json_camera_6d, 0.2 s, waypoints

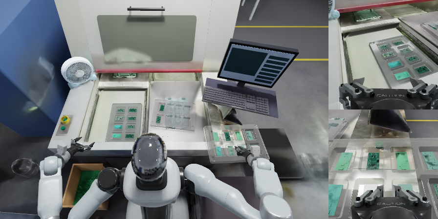R 501 257 1189, -3 -15 99, 100 -3 3, 21. L -516 205 1173, 27 -30 91, 93 31 -17, 101. Camera 1239, 1 -56 -83
{"right": {"position": [0.501, 0.257, 1.189], "rotation": [-0.028, -0.988, -0.153, 0.999, -0.033, 0.030], "gripper": 0.021}, "left": {"position": [-0.516, 0.205, 1.173], "rotation": [0.233, -0.901, -0.367, 0.934, 0.312, -0.172], "gripper": 0.101}}

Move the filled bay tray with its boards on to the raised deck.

{"right": {"position": [0.501, 0.257, 1.189], "rotation": [-0.030, -0.988, -0.154, 0.999, -0.035, 0.031], "gripper": 0.000}, "left": {"position": [-0.516, 0.205, 1.173], "rotation": [0.233, -0.901, -0.367, 0.934, 0.312, -0.172], "gripper": 0.101}}
